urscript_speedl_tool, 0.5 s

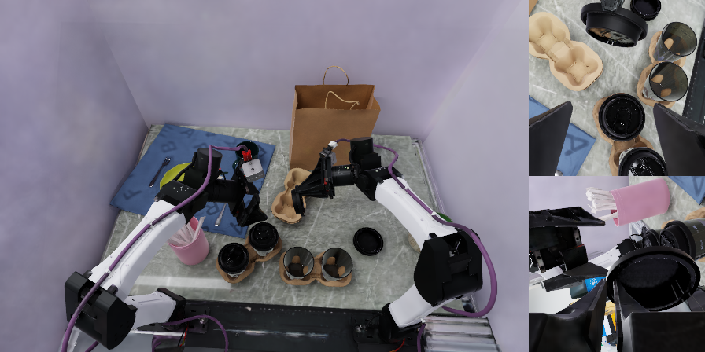R 99 689 422, -95 31 10, 29 95 -14, 9. L -13 691 381, 87 45 19, 29 -15 -95, 86. Camera 935, 0 83 56, 100 0 0

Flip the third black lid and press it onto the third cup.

speedl(in_tool([-0.008, -0.016, 0.051, 0.26, -0.06, 0.10]), a=5) # right
rq_move(236) # right
speedl(in_tool([0.008, -0.008, -0.002, -0.07, 0.30, 0.09]), a=5) # left
rq_move(1) # left
